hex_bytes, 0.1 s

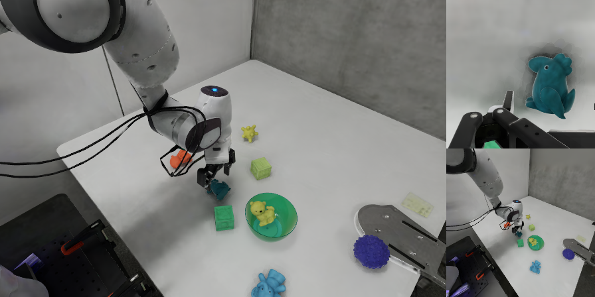R -10 684 560, 1 100 -2, 68 1 74, 88. Camera 744, 1 69 73, 100 -1 0

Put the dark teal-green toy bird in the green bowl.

7FE80183F7FC80A7F7000
